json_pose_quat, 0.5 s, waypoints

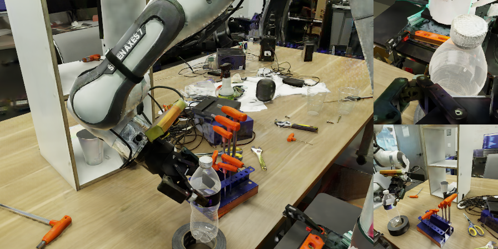R 316 129 198, -76 -38 -53, -46 89 1, 56. Camera -33 558 634, 62 -65 -45, -72 -69 0
{"arm": {"position": [0.316, 0.129, 0.198], "rotation": [0.471, 0.207, -0.850, 0.110], "gripper": 0.056}}

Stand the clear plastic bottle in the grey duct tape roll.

{"arm": {"position": [0.329, 0.131, 0.193], "rotation": [0.468, 0.204, -0.853, 0.111], "gripper": 0.016}}
